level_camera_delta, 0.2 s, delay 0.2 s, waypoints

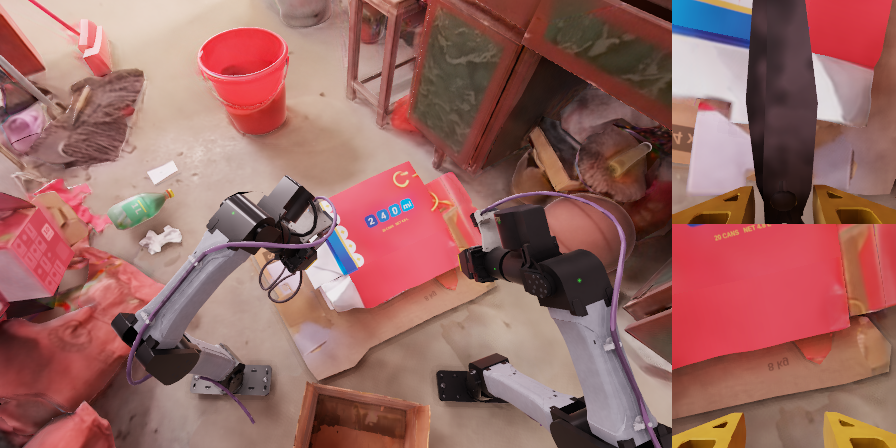R 274 642 315, -13 83 54, 97 0 22, 30. L -83 666 339, 28 93 23, 63 0 -77, 20. Camera 966, -2 85 53, 100 2 0

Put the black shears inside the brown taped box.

R500499501501500500501 L530486454502512497480
